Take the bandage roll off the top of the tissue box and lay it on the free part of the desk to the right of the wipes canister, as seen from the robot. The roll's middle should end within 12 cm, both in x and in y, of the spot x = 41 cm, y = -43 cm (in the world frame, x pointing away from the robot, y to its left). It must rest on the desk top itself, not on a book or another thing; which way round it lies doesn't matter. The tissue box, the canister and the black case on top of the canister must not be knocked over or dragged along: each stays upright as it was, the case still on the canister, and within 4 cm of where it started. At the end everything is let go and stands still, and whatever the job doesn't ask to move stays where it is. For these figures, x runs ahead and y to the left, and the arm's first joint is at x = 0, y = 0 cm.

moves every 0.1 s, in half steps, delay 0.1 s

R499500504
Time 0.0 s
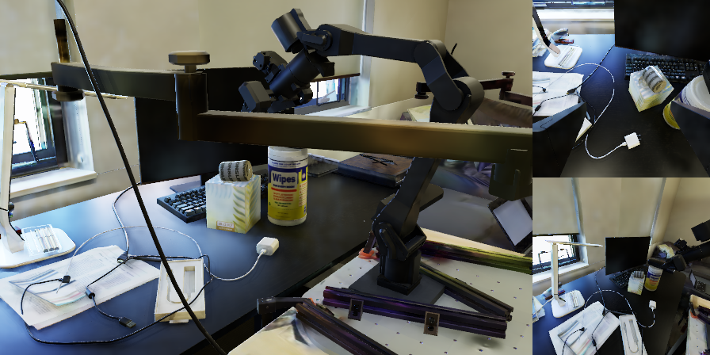C519 R497552512441564548563500577087

R490504516500500494500
R482510533500500486500
R475516548499500479500
R469526562499498473500
R465534572499498470500
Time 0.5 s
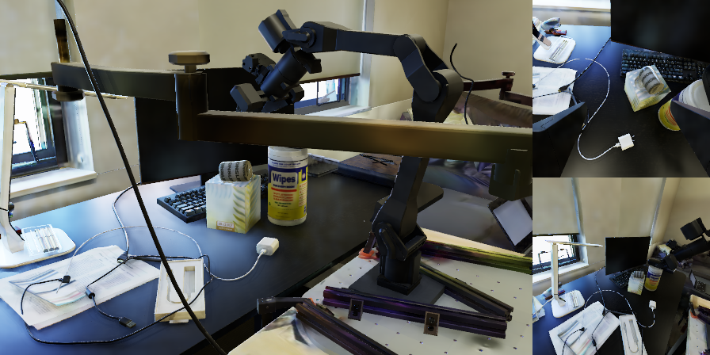C519 R492555519447571547562495578086

R463546579497496469500
R465556583496496467500
R467566583496496467500
R472574579496494467500
R477578571493494470500
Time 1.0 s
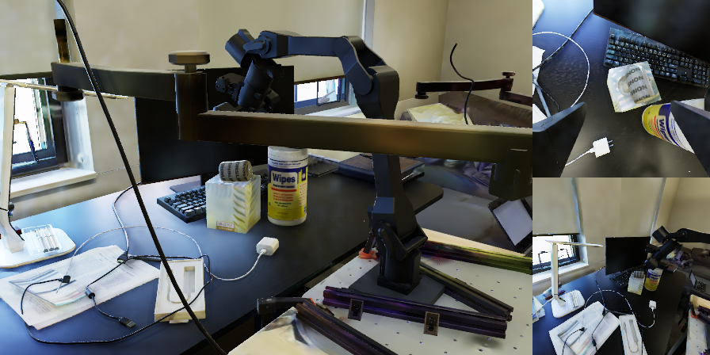C519 R483570539467584543556481581086

R484574564493494473500
R491566551494496477500
R496554535496496484500
R499530521497498492500
R500512508
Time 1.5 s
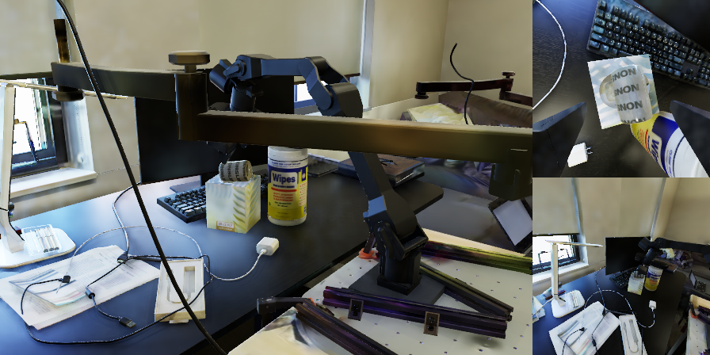C519 R481586551482591537548475584086

hold
hold
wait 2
R497508506500498500494
R497518508501498499494
R496520510500500500493
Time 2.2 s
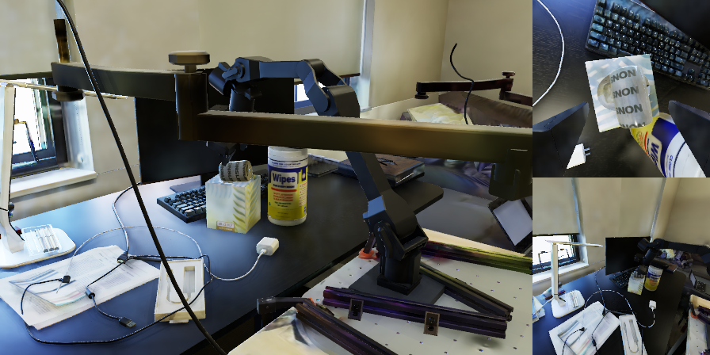C519 R480588553483591537547475585080

R497518508
R497516508
R499514507500498500500
R497514506
R497512506
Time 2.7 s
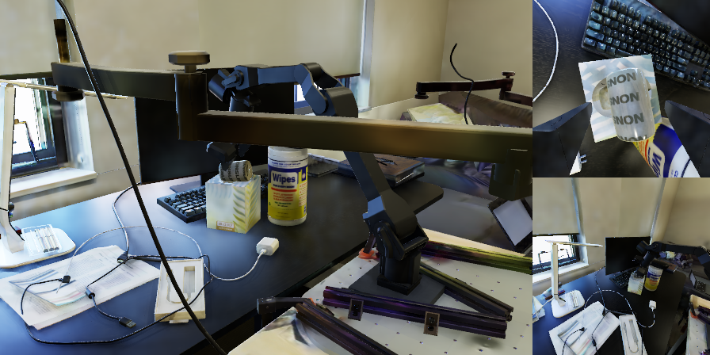C519 R480592555483591537547475585075

R497510506
R500510506
R499510504
R499510504
R497508503
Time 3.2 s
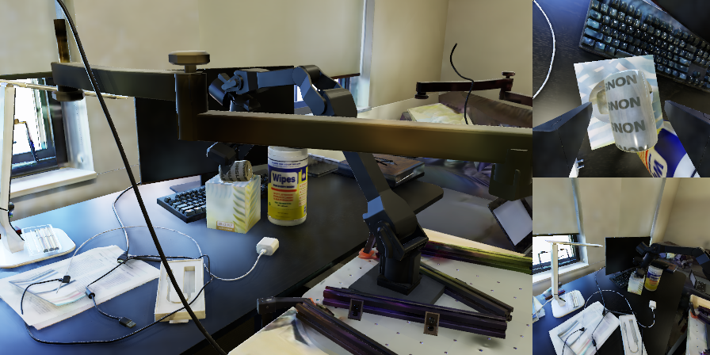C519 R480595556483591537546475585075

R499508504
R499508504
R499508504
R499508504
R497510503
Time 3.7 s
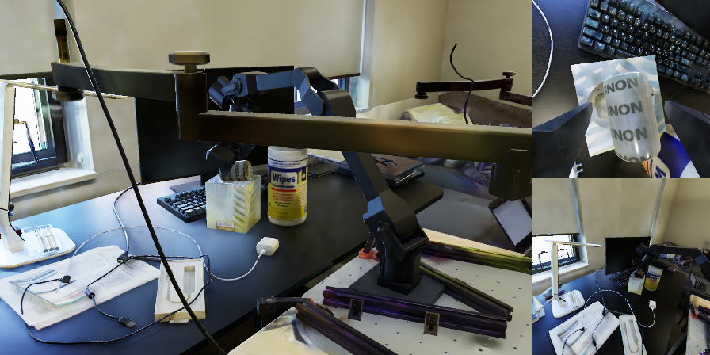C519 R479597557483591537546475585075

R497508503501500501494
R500510503500500500494
R500504503500500500489
R501500501500500500489
R500500500500500500489
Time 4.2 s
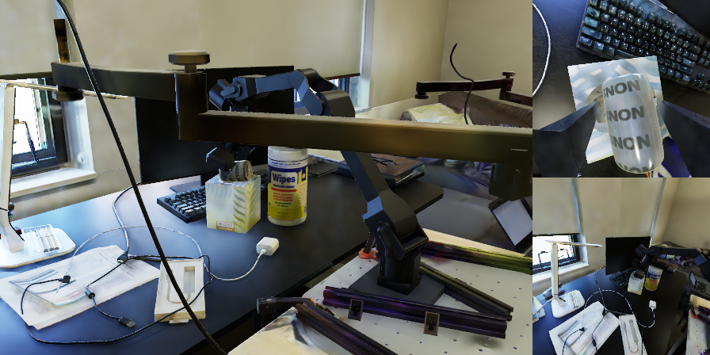C519 R479598557483591537546474585058

R500500500500500500489
R500500500500500500489
R500500500500500500489
R500500500500500500489
R500500500500500500489
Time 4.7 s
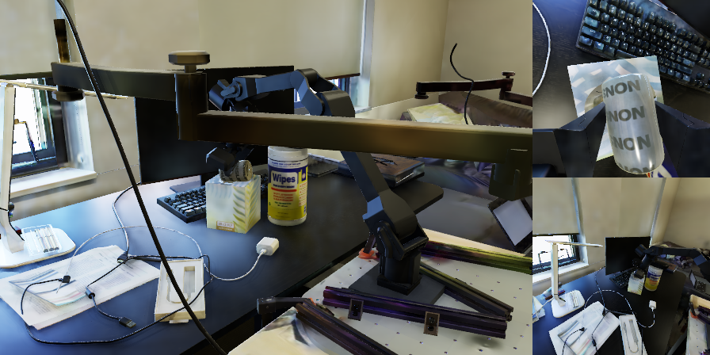C519 R479598557483591537546474585043

R500500500500500500489
R500500500500500500494
R503474503504500504494
R510406510516502513494
R523330511530506524505
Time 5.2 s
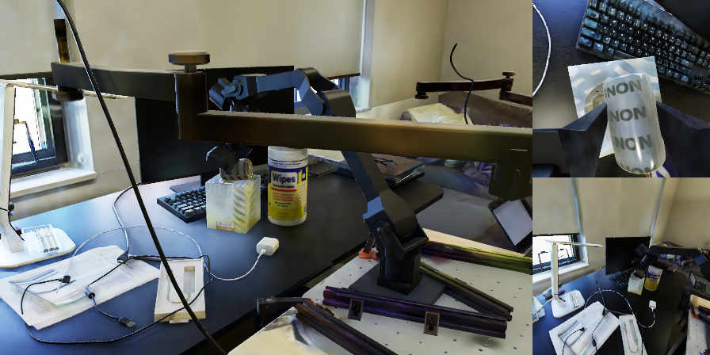C519 R479595558481590539547474584041

R538288504537508531500
R547302493534508528500
R538364490524506518500
R518444493510502507500
R504490499
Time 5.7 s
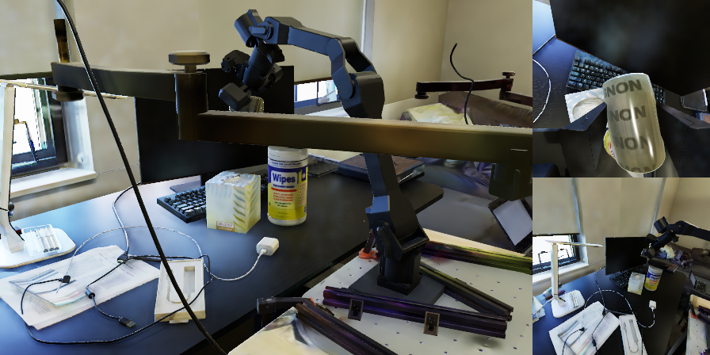C519 R487554558467573560557464574042

hold
hold
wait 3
R513502510
R552506538500502494500
R605508571500506489500
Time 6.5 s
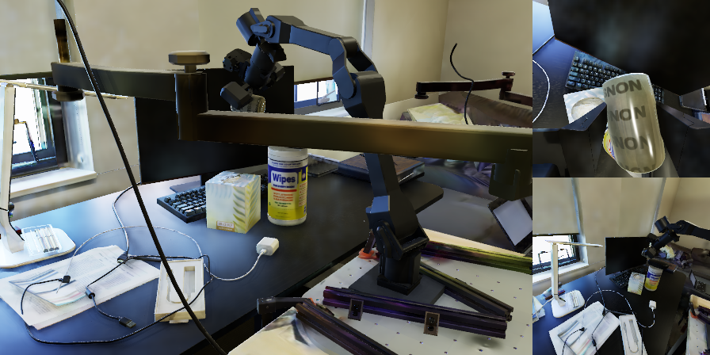C519 R489554560467573560557464574042

R653508591499508484500
R689512593497508483500
R712514582497508483500
R711512561497508486500
R694508541500508489500
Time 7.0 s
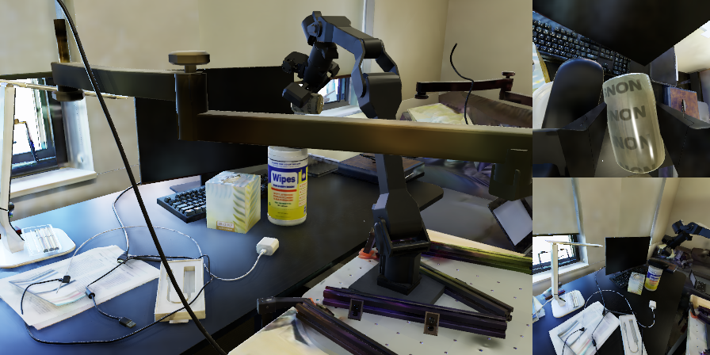C519 R532556581480577561557459571042

R653506523500506492500
R595506510
R537500503
R504500499
hold
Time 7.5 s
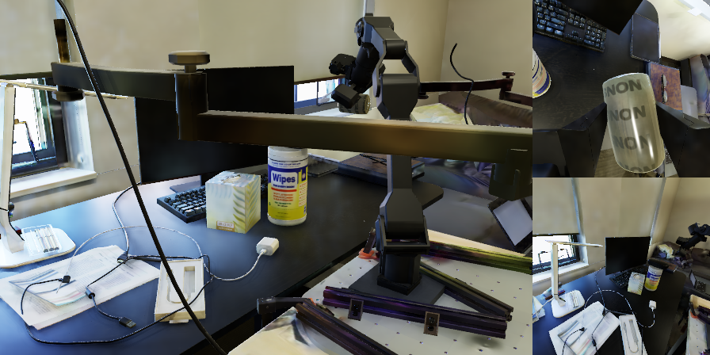C519 R559557585486578561558456569042

hold
hold
hold
R501514510
R499562533494500503500
R499624558489500506500
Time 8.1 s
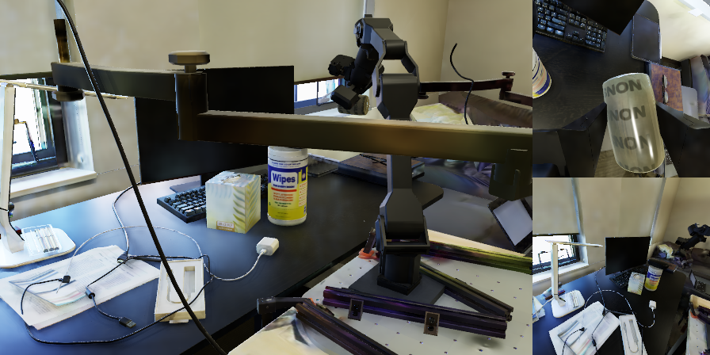C519 R558560586485578561558457569042

R496680566483498508500
R499710558482498510500
R497718540482500510500
R499706518484500510500
R499666501489500508500
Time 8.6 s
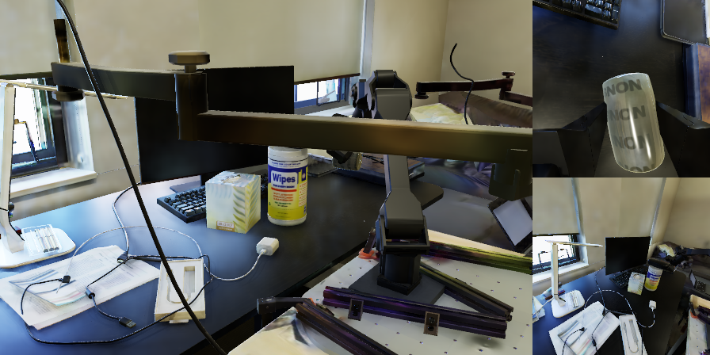C519 R558606598479584549560471574042

R499602493492500506500
R501542496
R500506500
hold
hold
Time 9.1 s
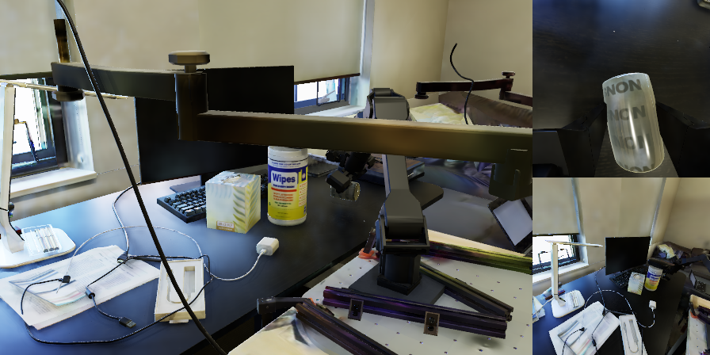C519 R558624597476586545561477576042

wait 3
R499504499
R499508499
R500510500
R500510500
R500510500
R500510500
R500512500
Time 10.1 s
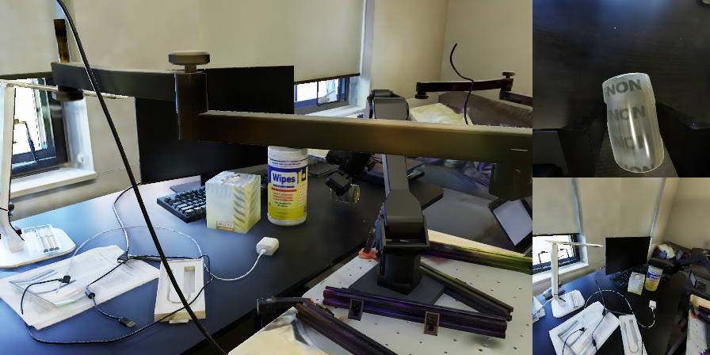C519 R558626597476586545561477576042

R500510500
R500508500
R500508500
R500508500
R500504500
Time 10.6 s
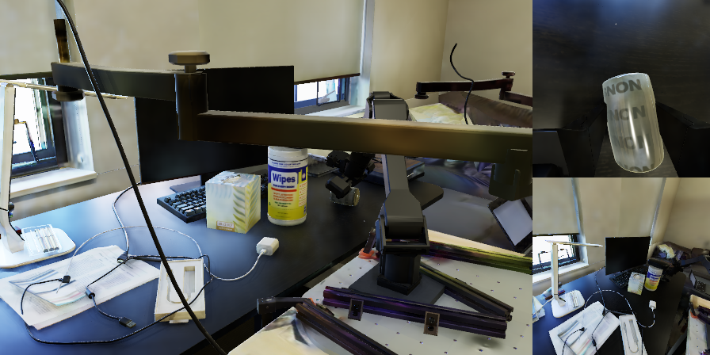C519 R558628597476586545561477576042

hold
hold
hold
R500500500501500501534
R500500500500500500534
R501488499500500500524
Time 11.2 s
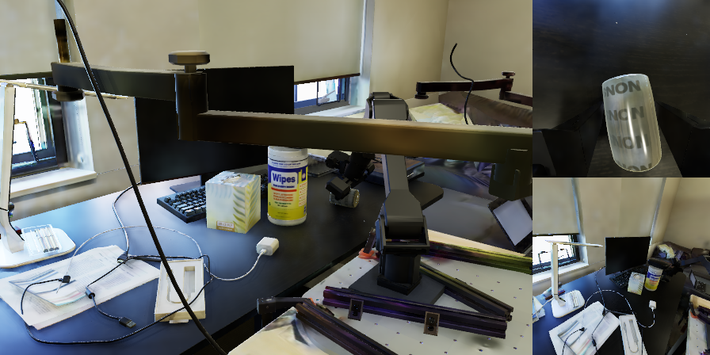C519 R557629597476586545561477576062

R503474497
R503470494
R503468494
R503470494
R503472494
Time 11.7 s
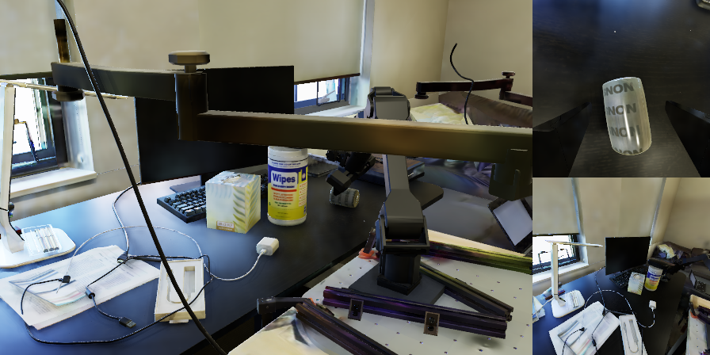C519 R558623596476586545561477576076

R501482496
R500482497
R501474496
R501470496
R501470496
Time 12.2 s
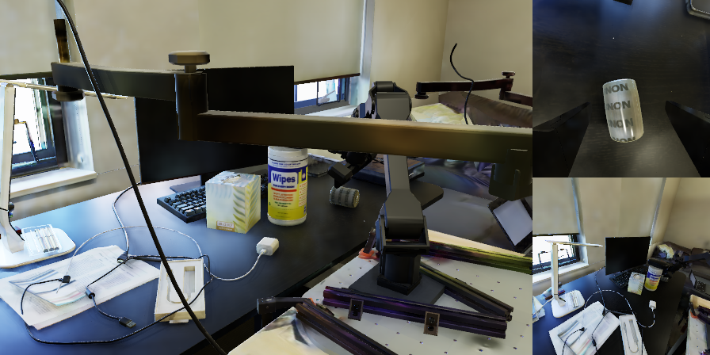C519 R558617596476586545561477575076

R501470496
R503470494
R503478497
R501492499
hold
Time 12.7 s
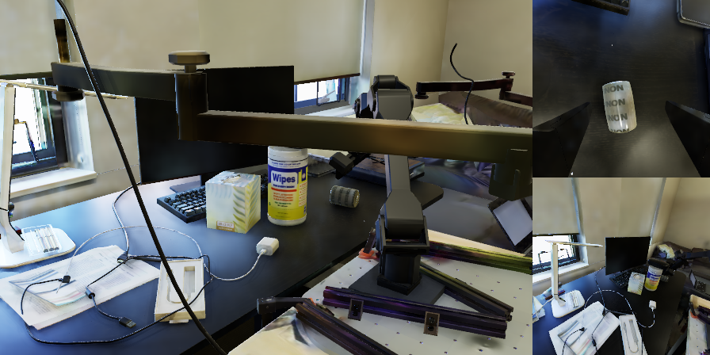C519 R559610595476586546561477575076

hold
hold
hold
hold
hold
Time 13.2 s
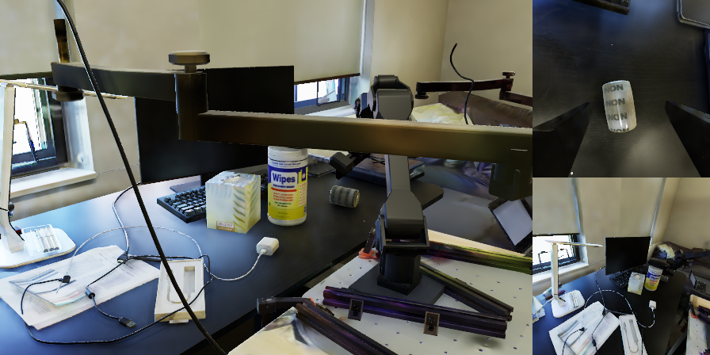C519 R559610595476586546561477575076

hold
hold
hold
hold
hold
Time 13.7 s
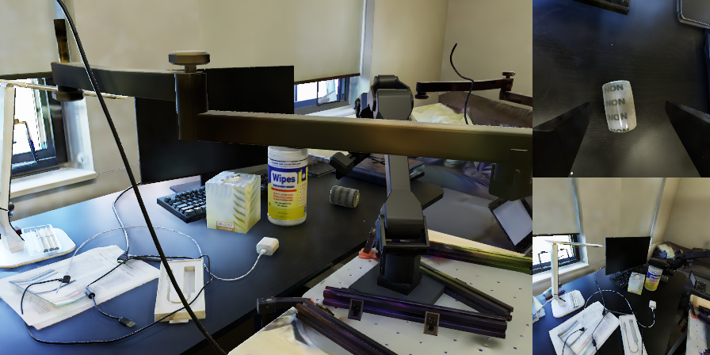C519 R559610595476586546561477576076

hold
hold
hold
hold
hold
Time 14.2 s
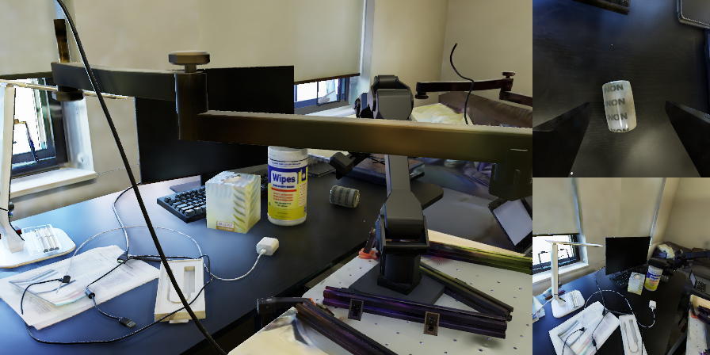C519 R559610595476586546561477576076

done
